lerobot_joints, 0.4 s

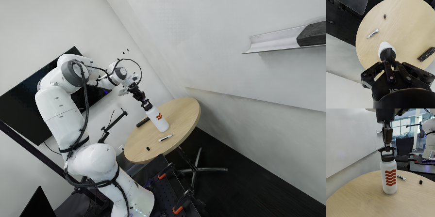R joints 43 16 17 -104 -6 120 35, 327 535 274, 1 -1 -100, -46 89 -1, 17. Camera 269 -598 598, 12 92 -37, 77 -32 -55
{"j1.pos": 42.9, "j2.pos": 16.5, "j3.pos": 17.3, "j4.pos": -103.8, "j5.pos": -6.0, "j6.pos": 119.7, "j7.pos": 35.5, "grip.pos": 20}

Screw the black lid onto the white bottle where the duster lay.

{"j1.pos": 48.1, "j2.pos": 16.4, "j3.pos": 11.2, "j4.pos": -103.4, "j5.pos": -2.8, "j6.pos": 119.4, "j7.pos": 93.0, "grip.pos": 0}
